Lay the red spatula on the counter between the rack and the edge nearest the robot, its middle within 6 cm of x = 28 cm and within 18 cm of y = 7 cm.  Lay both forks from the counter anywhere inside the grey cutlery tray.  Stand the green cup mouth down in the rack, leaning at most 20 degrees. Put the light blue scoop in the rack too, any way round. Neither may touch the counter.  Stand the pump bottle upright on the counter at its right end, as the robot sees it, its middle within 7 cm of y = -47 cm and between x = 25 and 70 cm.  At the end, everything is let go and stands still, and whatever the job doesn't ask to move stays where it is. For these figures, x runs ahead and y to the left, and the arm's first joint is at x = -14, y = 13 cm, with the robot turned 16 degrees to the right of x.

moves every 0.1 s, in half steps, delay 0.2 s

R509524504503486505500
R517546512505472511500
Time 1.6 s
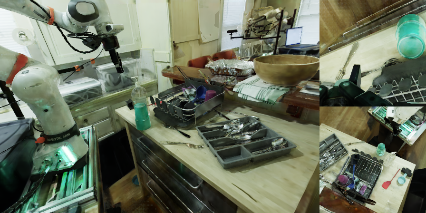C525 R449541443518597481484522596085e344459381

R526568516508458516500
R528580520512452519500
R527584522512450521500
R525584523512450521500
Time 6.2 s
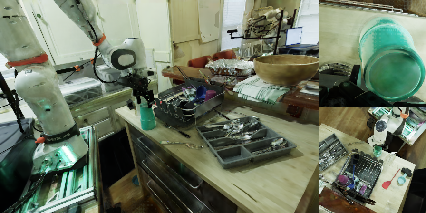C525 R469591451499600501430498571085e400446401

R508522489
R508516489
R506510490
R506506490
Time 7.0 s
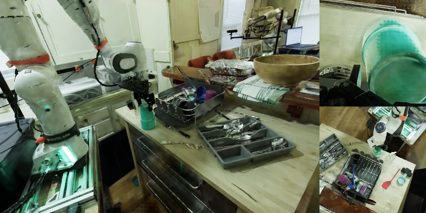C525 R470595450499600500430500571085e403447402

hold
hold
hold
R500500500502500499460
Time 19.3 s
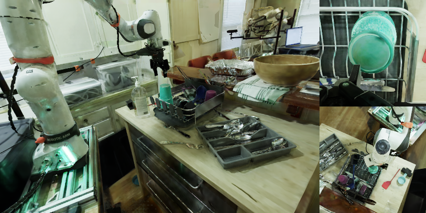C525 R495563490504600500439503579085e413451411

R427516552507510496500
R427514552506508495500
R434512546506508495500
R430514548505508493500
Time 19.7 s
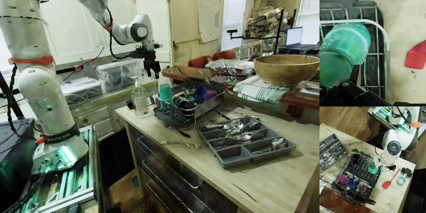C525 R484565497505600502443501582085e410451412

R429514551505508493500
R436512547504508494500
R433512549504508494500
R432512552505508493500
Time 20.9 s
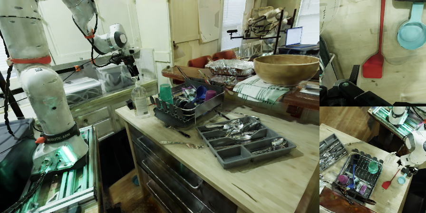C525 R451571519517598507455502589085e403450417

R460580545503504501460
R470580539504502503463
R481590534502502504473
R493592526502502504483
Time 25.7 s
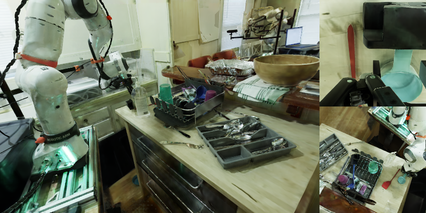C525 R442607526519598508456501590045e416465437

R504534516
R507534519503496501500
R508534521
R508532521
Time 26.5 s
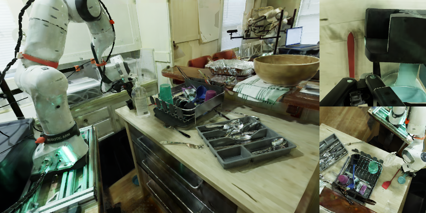C525 R442613526518598508453501588045e418468440

R505514520
R504514518
R504514516
R504510512
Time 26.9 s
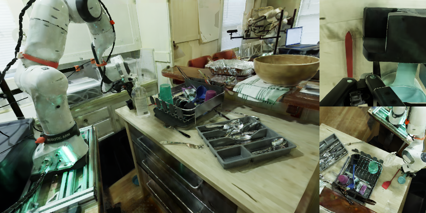C525 R442614527519598509453501588045e418468441

R503506505
hold
hold
R499496498
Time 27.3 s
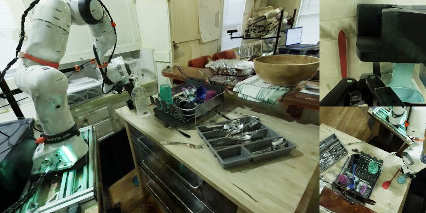C525 R443615528518598509453500588045e419470442

R499496498
R499496498
R499496498
R499496498
R499496498
R499496498
R499496498
R499496498
R499496498
R498498496
R498498496
R498500496
R499500494
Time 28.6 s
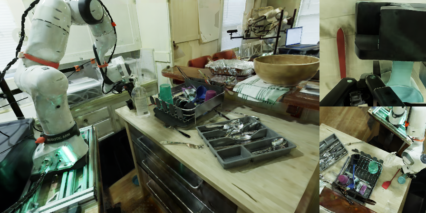C525 R443615529518598510453500588045e419470442

R499500494498498501460
R499500494498498501460
R500500496498498501460
R500500496498498501468
R500500496498498501476
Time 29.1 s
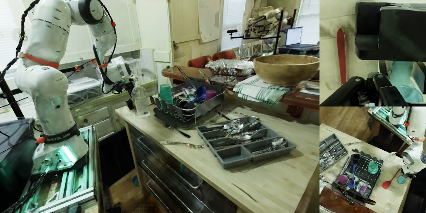C525 R443615529518598510453500588029e419470442

R500500496498498501476
R500500496498498501476
hold
hold
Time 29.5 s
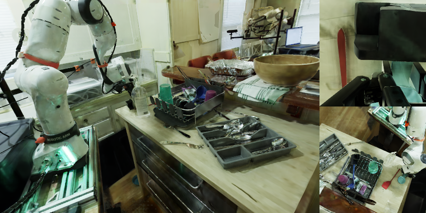C525 R442615529518598510453500588024e419470442

hold
hold
R498460501
R498420501500498500490
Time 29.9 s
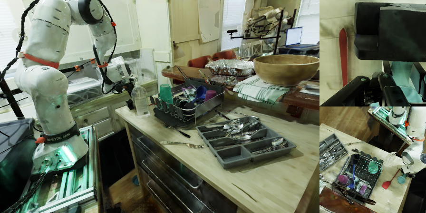C525 R443615528518598509452501588024e419470442

R499382503502496499490
R500360500502494499490
R498354496502494499490
R498356492501494497490
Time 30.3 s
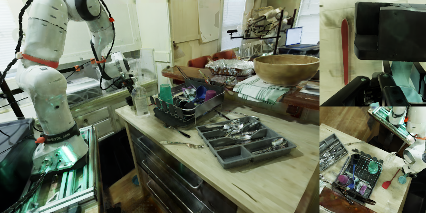C525 R443608529517598509451501587024e418467439

R500360491501494497490
R501362493502494499490
R521370492502490499490
R538378492502486499490
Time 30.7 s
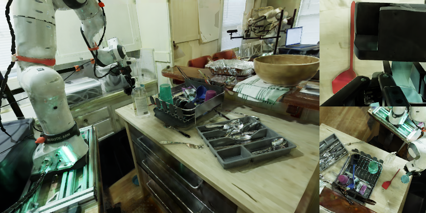C525 R443587529518598510448501585024e411457428

R564406490502474499490
R581430491503464501490
R568456497503470501490
R574472501503468501490
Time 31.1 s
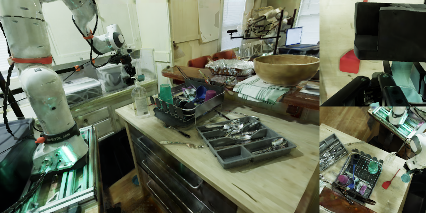C525 R447569527517598510442502581024e405451419

R577480506503466501490
R580480512505468502490
R591480513505468502490
R598482514505466502490
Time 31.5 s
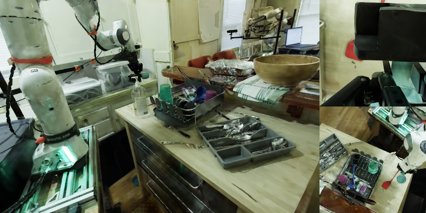C525 R457565523515598512428503569024e405450416

R594486518505466502490
R597488516505466502490
R602488516504464503490
R597490516504468503490
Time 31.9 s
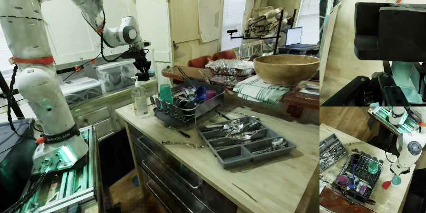C525 R471562519512598515416502554024e409451415

R602488516504466503490
R606488515506466504490
R601490515506468504490
R604492511505466502490
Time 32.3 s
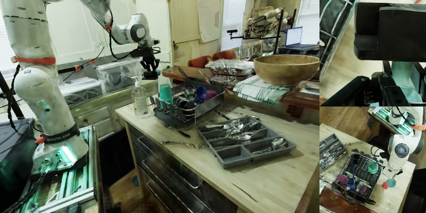C525 R483561517509598516407502537024e414453415

R606494507504462503490
R592494510504466503490
R593496503506464504490
R592500497506458504490
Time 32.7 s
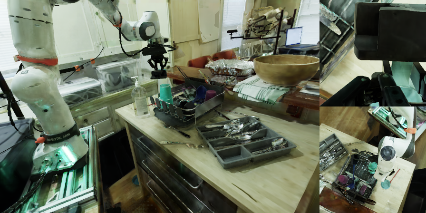C525 R496560514505598517402502519024e421456415

R589504489506454504490
R585506482506450504490
R576510478505450502490
R570512474505450502490
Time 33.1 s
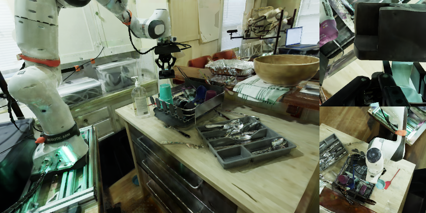C525 R506560509500598518400500496024e428459414

R561516470505450502490
R556518465505450502490
R551522463505450502490
R549524464505450502490
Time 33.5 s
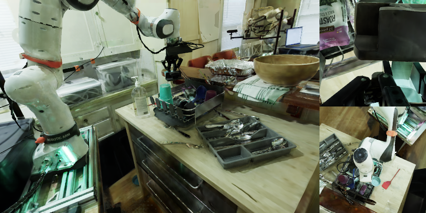C525 R513561502495598517404500472024e433461412

R547536468505454502490
R546546471505456502490
R540568482504472500490
R536582491504484498490
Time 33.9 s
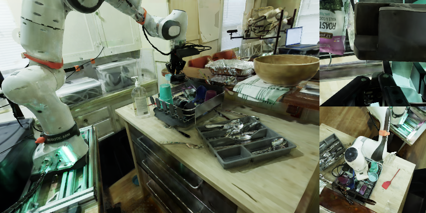C525 R517565493488598515416498445024e438464409

R533586499503494496490
R532568506502498495490
R530562505501502493490
R530554505501502493490
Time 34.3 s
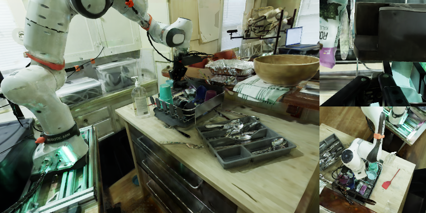C525 R518575490484598515423497437024e442467408

R529550504503504492490
R529546504501504493490
R528544502500504491490
R528540502500502491490
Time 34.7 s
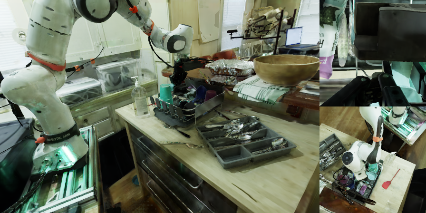C525 R518581490483597515423496437024e445470409

R530538501500502491490
R529536499500504491490
R529536499500504491490
R529532499500504491490
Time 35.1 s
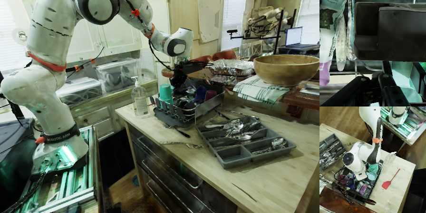C525 R518585490483597516423497436024e446471409

R529528499500502491490
R529522499500502491490
R530518501498502492490
R529518499498504492490
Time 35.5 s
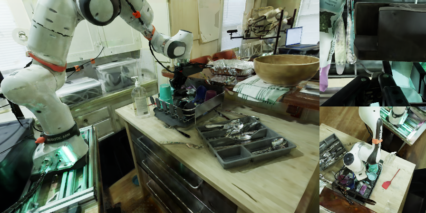C525 R518587490483597516423497436024e447472409

R529516499498504492490
R525516501499504494490
R518512505500504496490
R511506508
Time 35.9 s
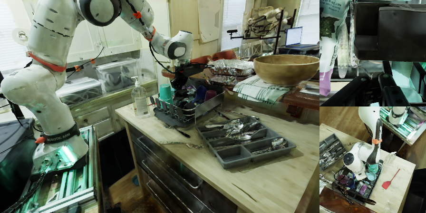C525 R520588490485598516423499436024e447472409

R504500509
R504496507
R502496504
hold
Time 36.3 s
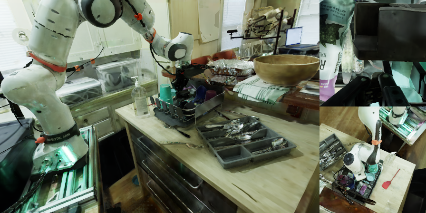C525 R521590490487598516422500437024e448473409

hold
hold
hold
hold
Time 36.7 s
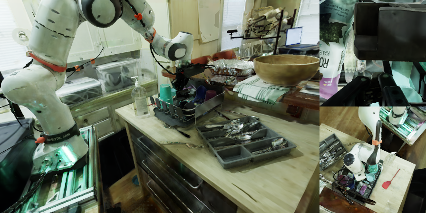C525 R522590490487598516422500438024e448473410

R497504499
R497510499
R497516499
R500518500
R500520500
R503520501
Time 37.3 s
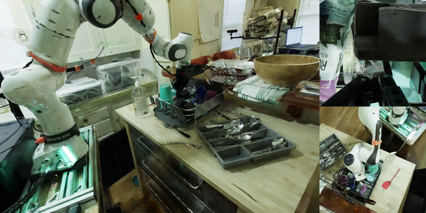C525 R521590490487598516422500438024e448474410

R504520503
R504520503
R504514504
R502512504
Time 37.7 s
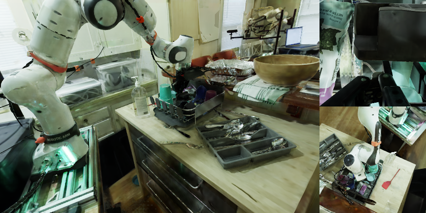C525 R521593490486598516422499438024e449475410

R502512504
R502512504
R502512504
R502512504
R501512502
R501512502
R500500500
hold
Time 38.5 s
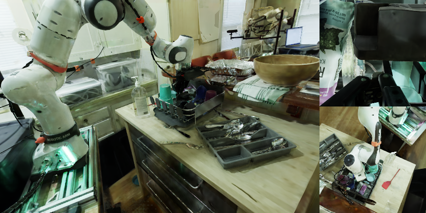C525 R521593490487598516422500438024e449475410

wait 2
R500500500500500500514
R500500500500500500512
R500500500500500500512
R500498500500500500505
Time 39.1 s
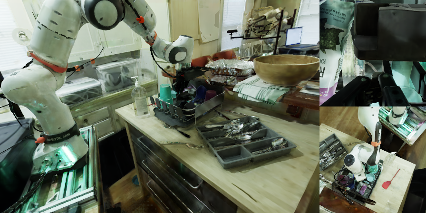C525 R521594490487598516422500438028e449475410

R500494500
R502492499
R500492500
R500492500
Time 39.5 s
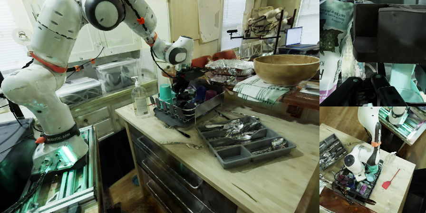C525 R521595490487598516422500438036e450475410

R499494498
R496494497
R496496497
R505456493
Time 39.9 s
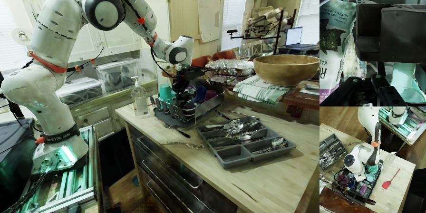C525 R522594491487598516422500438036e450475410

R513416489
R520382486
R523362484
R510356484
R497360486504500507500
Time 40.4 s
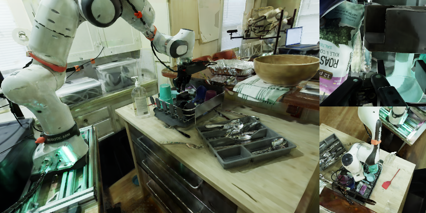C525 R525584490489598515422501437036e447472410

R482394491504516509526
R470428495503532510526
R458458496503544510524
R448474495501550511514
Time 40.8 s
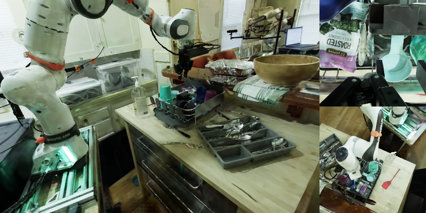C525 R528564488491599514420501441043e442466408

R438482493498554510505
R437484491499556507500
R436484492498558505500
R433486491497558504500
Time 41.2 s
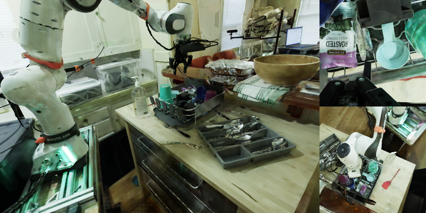C525 R524559488490598515409497458063e437463407

R432486489497558504500
R432486489497558504500
R434486488497558504500
R436486487499558503500
